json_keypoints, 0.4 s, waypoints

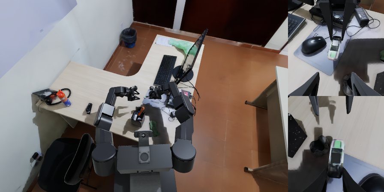R 570 -74 127, -2 74 -67, 100 1 -2, 22. L 565 28 153, 7 -81 -58, -100 -7 -1, 47. Camera -189 3 1321, 54 -2 -84, -4 -100 -1
{"right": {"points": [572.5, -163.4, 207.0, 549.0, -74.5, 127.1, 590.9, -73.9, 126.5]}, "left": {"points": [556.6, 126.2, 222.6, 531.4, 26.0, 153.0, 598.1, 30.9, 153.9]}}

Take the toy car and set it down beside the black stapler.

{"right": {"points": [574.2, -144.4, 213.3, 551.9, -55.9, 133.4, 587.7, -54.3, 133.2]}, "left": {"points": [560.3, 116.1, 221.0, 533.3, 16.9, 150.7, 599.7, 21.3, 150.6]}}
